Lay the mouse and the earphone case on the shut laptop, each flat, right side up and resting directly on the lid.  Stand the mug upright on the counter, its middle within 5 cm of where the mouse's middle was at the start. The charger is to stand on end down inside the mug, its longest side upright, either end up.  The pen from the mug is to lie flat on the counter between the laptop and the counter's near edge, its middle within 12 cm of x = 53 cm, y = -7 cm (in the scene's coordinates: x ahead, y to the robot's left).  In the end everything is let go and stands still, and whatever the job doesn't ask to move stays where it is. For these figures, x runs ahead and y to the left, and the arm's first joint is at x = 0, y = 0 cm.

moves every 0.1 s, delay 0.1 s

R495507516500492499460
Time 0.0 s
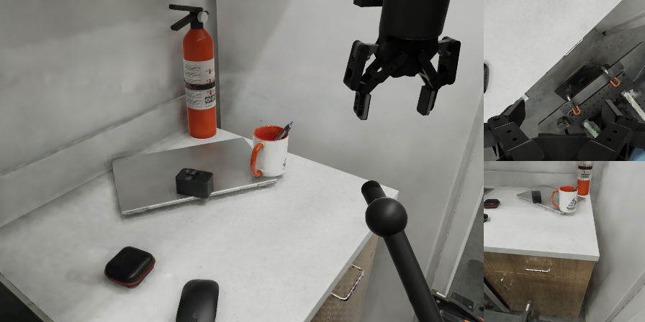C531 R551560376500600499599500517085

R490515531499483499460
R484525553499471498460
R479533570498462498490
R476538582498456497467
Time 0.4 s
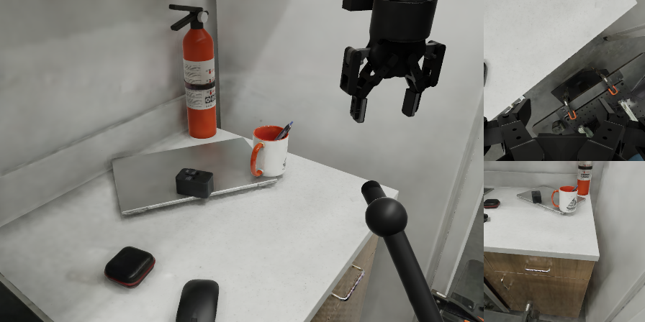C531 R548564384501600499595500532058

R474541588498452497482
R473543592498450497495
R473544593498449497495
R473545594498448497500
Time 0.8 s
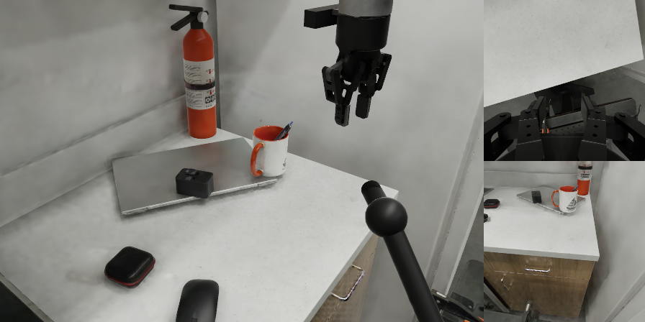C531 R543573406504600498574498567040

R473545594498448497500
R473546594498448496500
R473546594498448496500
R473546594498449496500
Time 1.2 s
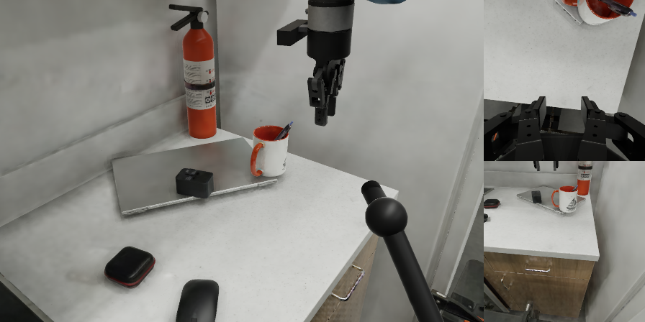C531 R537583428507600499539498592040

R473545593498450497500
R477539581498457497500
R480534568498464498500
R487524547499475498500
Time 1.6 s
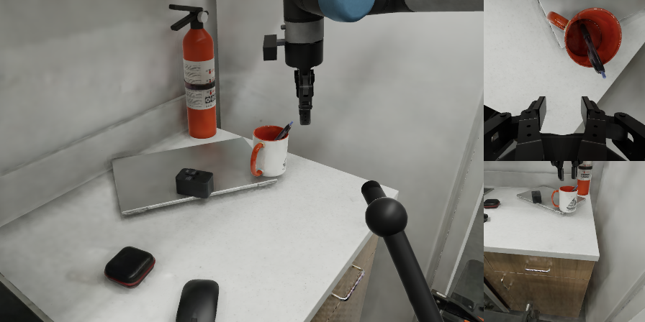C531 R531593449509600501501499600040

R492516529499484499500
R497509516499492499500
R499505508499496499500
R501503504
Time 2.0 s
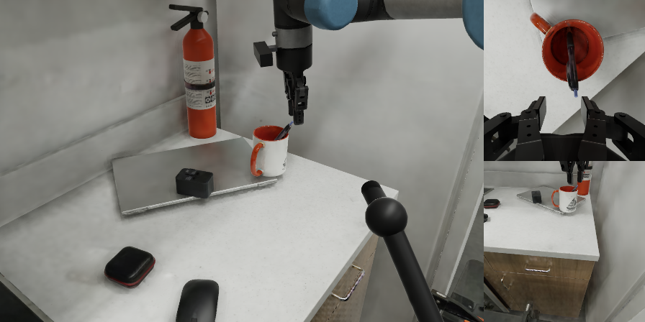C531 R529596456510599501488500599040

R501503502
R502503501
R501502500
hold
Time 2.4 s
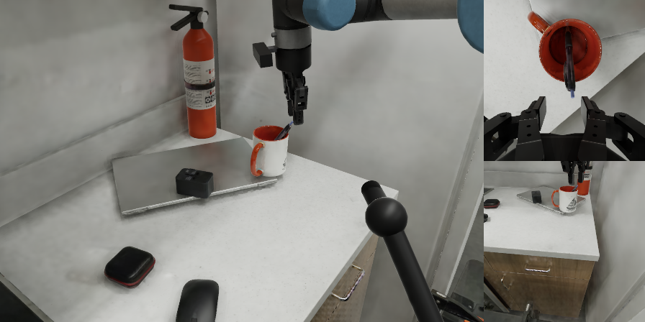C531 R529597457511599501487500599040

hold
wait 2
R492505502501501498500
R483511503501501495500
R482518504501501495500
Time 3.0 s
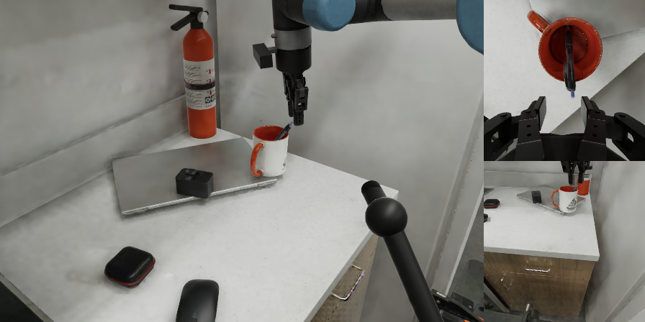C531 R529598457512599501487501599040

R483524503501501495500
R487520501501500497500
R491515500
R494509500
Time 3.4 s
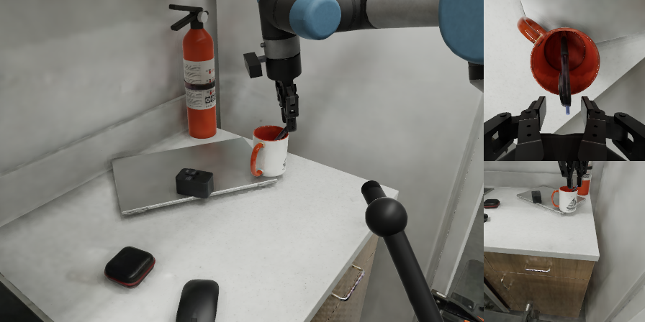C531 R525602458515599501488500599040

R496505499
R497503499
R498502498
R499501499
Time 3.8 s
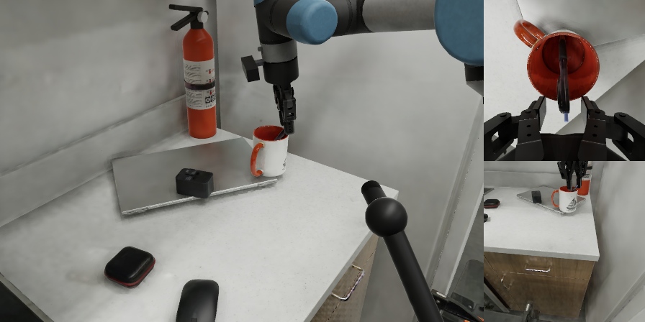C531 R525603458516599502488500599040

hold
hold
R500500500500500500460
R500500500500500500460
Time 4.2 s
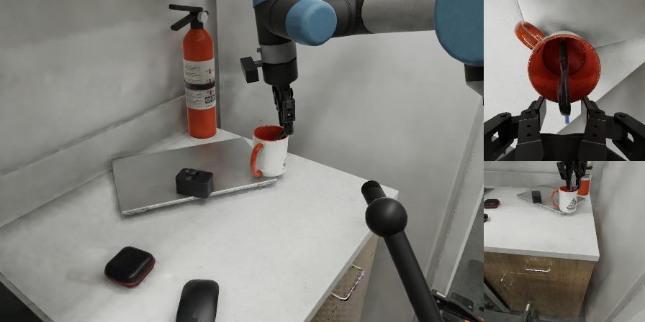C531 R524604458516599502488500599040

R500500500500500500460
hold
R500499500500500500473
R500499500500500500486
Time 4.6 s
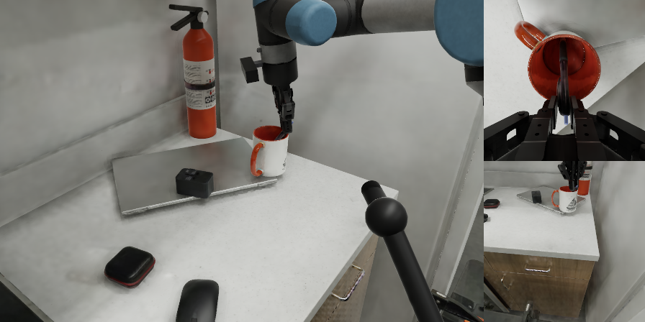C531 R524604458516599502488500599013

R500500500500500500487
R506489498500505503487
R513479496500510507490
R519472490500520513490
R523469486501529517490
R523472480502535521490
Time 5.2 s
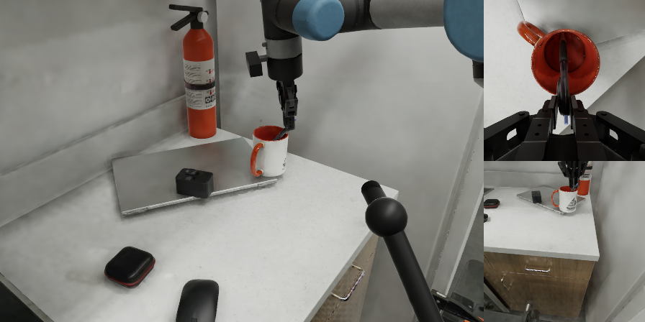C531 R527600456509600501498500600013

R521477477504539522490
R517483473506540524490
R514487470508540524490
R510491467510540525490
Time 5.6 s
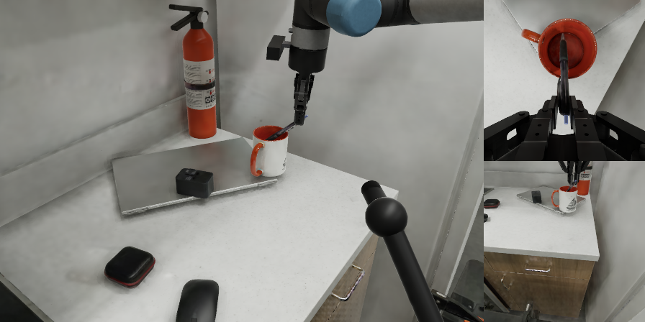C531 R531595450492600505530498595013

R508494465512539525490
R506496460514539525490
R506498455515539524490
R506500444516540523490
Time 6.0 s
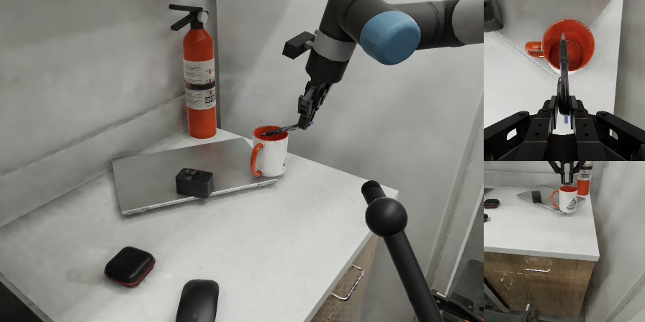C531 R532594442477595521559497580013

R507501433517540521490
R507508422517539518490
R508514414516537515490
R507535423513531512490
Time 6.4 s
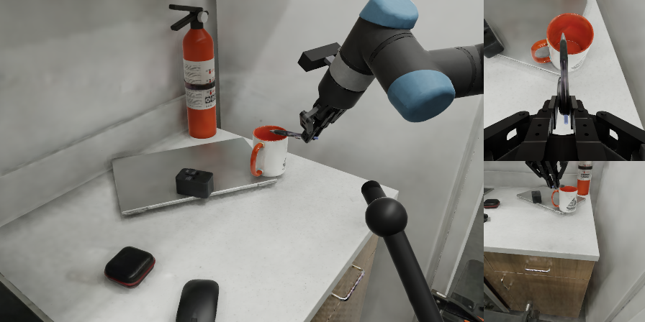C531 R533596425473586542583498556013

R507554435511525509490
R505572456507516506490
R504585473505510504490
R503584485503505502490
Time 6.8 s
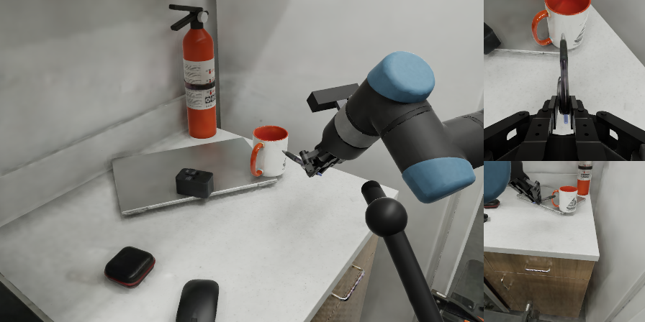C531 R534609411477581554592500540013

R502579492501503501490
R502562495
R501546497
R501529498
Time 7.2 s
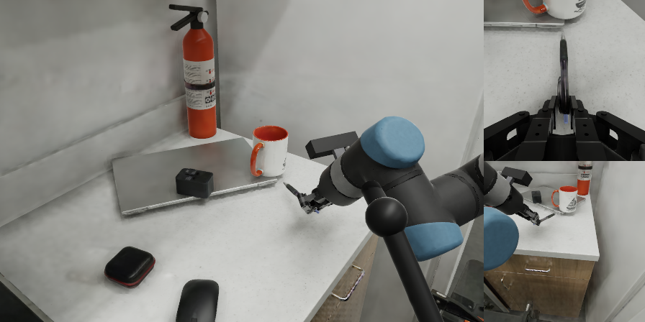C531 R534627409478580556593500537013

R501516499
R500508499
R500504499
hold
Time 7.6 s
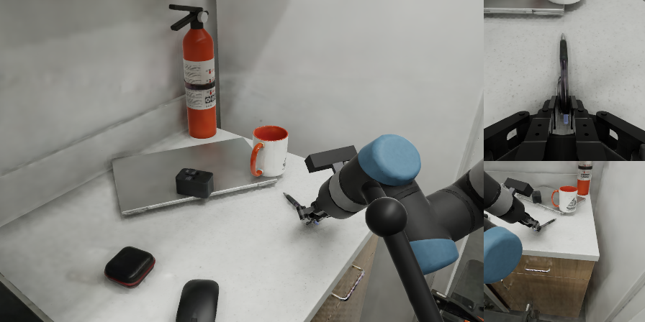C531 R534631409478580555593500537013

hold
hold
R500500500500500500523
R500500501500500500523
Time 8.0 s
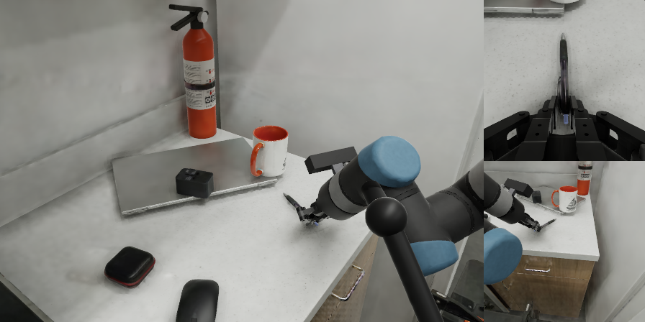C531 R534632409478580556593500537013

R500500501500500500523
R500500501500500500523
R500499501500500500515
hold
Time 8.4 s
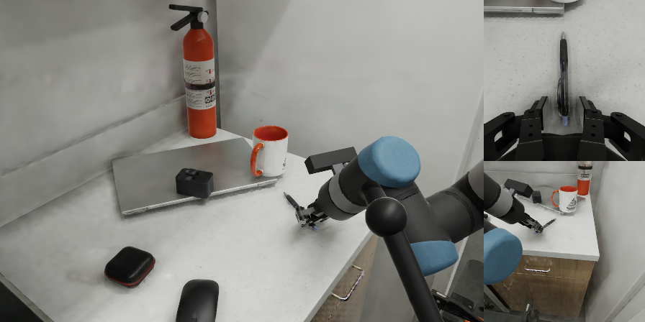C531 R534632409478580556593500537036

hold
hold
R496484496499501500540
R491469492498502500540
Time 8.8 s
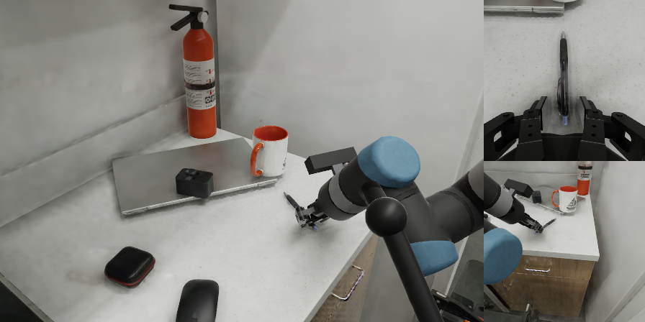C531 R534631409478580555593500537036

R473464473491506498540
R457465455485510497540
R442472439480514496537
R433478428477516495522
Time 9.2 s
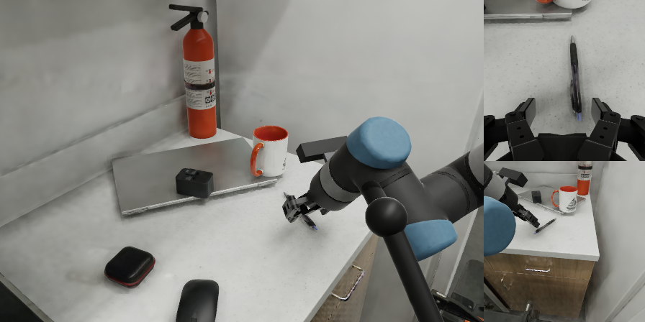C531 R527624403482585549595502532075

R428484421475517495509
R426488418474518494509
R424492417474518494500
R424496416473518494500
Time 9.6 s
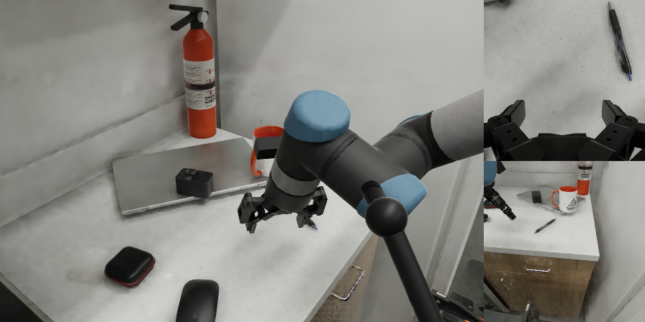C531 R509620385490594532598504517085

R424500416473518494500
R424503416473518494500
R435508428477516494500
R447512440481513495500
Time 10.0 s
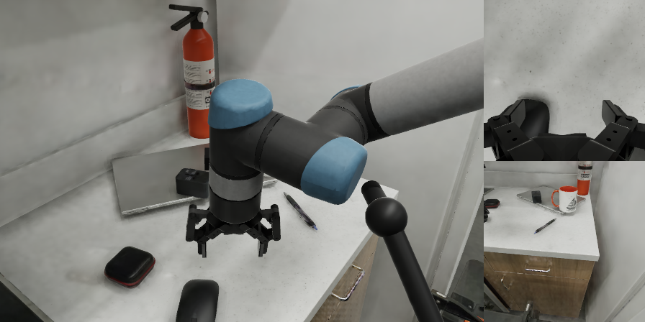C531 R490620367497599511600503502085

R464511459487509496500
R478509474492505498500
R488506486496503499500
R494504492
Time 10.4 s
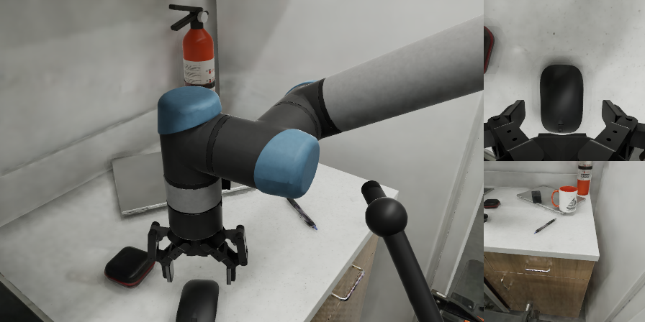C531 R481622358500600501600500494085

R497503496
R498502497
R499501498
hold
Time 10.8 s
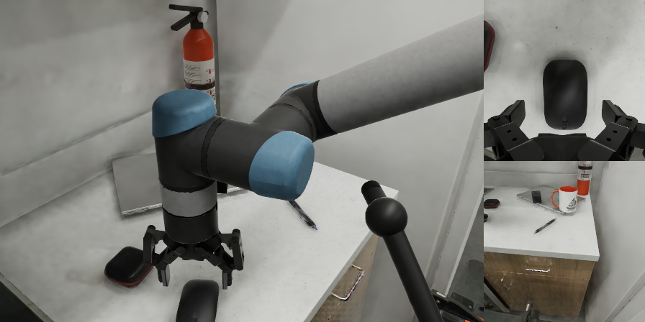C531 R480623357500600500600500493085

hold
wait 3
R502507498
R503515495
R503523495
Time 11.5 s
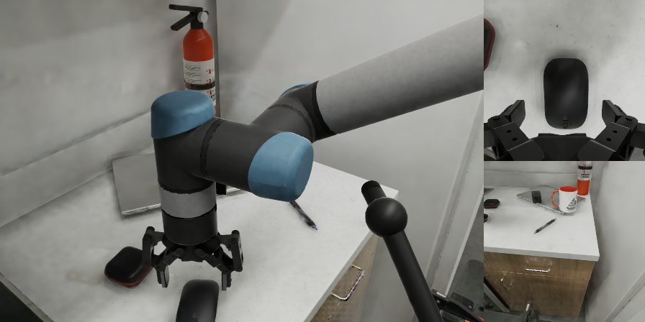C531 R480624357500600500600500493085

R503530495
R502531497
R502531498
R501524499
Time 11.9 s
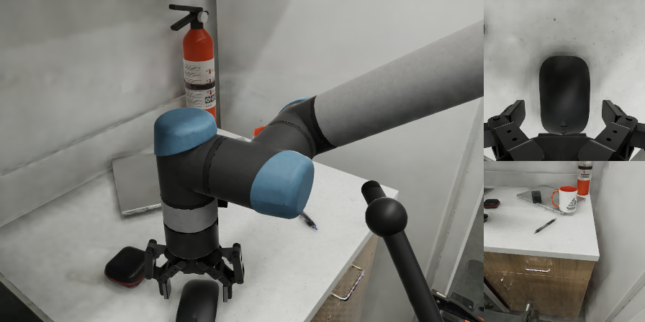C531 R481630356500600500600500494085

R501516499
R501510500
R501506500
R501504500
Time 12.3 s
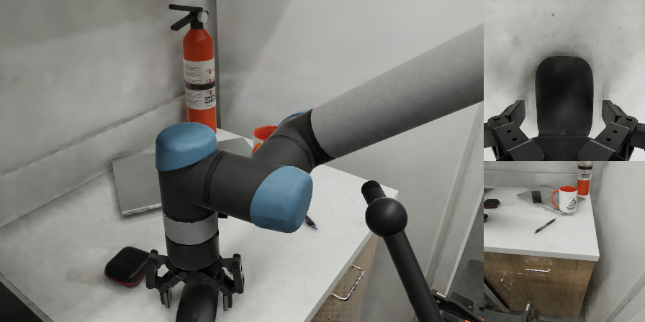C531 R481634356500600500600500494085

R501503500
R501502500
hold
hold
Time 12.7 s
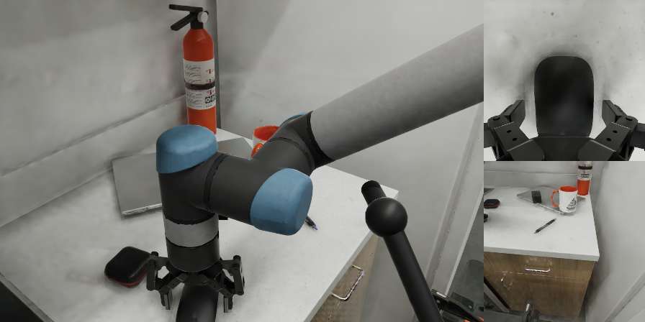C531 R481634355500600500600500494085

R501500500500500500460
R501499501500500500460
R500499501500500500460
hold
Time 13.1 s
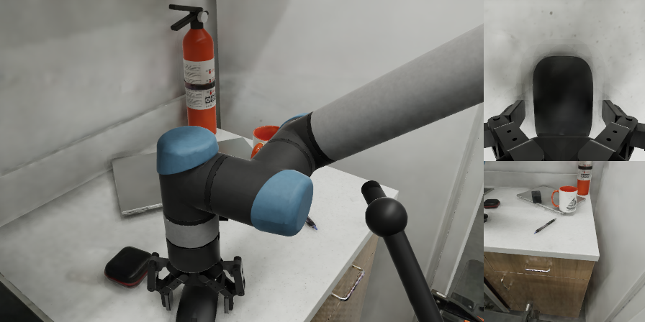C531 R481635355500600500600500494072

R500499501500500500460
R500499501500500500460
R500499501500500500460
R500482507500500500460
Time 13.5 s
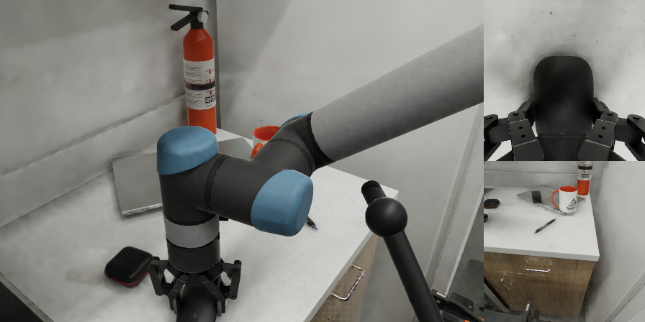C531 R481635355500600500600500494058

R499465512
R498455538
R497450561
R496452583
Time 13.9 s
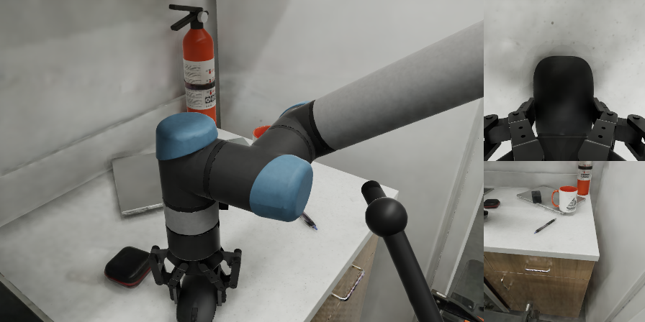C531 R481628360500600500600500494058

R496456597
R495460606
R496465610
R496471613
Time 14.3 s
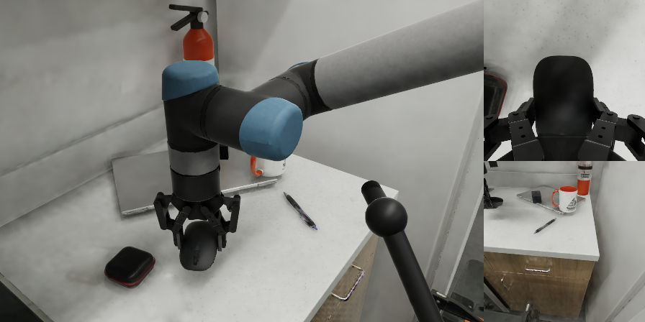C531 R481618383500600500600500494058

R496475614
R496481615
R496485616
R496491616
